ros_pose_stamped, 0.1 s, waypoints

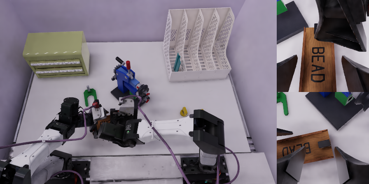R 196 52 114, 86 6 -51, 2 -100 -8, 59. L 190 120 95, 23 -90 -38, -97 -22 -7, 86. Camera -165 16 952, 51 -4 -86, -4 -100 2
right_pose: {position: {x: 0.1960, y: 0.0522, z: 0.1143}, orientation: {x: -0.869, y: 0.011, z: -0.493, w: 0.038}}
right_gripper: {position: 0.0586}
left_pose: {position: {x: 0.1897, y: 0.1197, z: 0.0950}, orientation: {x: 0.636, y: -0.534, z: 0.451, w: 0.326}}
left_gripper: {position: 0.0864}

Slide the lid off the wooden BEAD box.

right_pose: {position: {x: 0.1958, y: 0.0484, z: 0.1126}, orientation: {x: -0.870, y: 0.008, z: -0.492, w: 0.031}}
right_gripper: {position: 0.0600}
left_pose: {position: {x: 0.1916, y: 0.1205, z: 0.0972}, orientation: {x: 0.634, y: -0.536, z: 0.454, w: 0.325}}
left_gripper: {position: 0.0865}
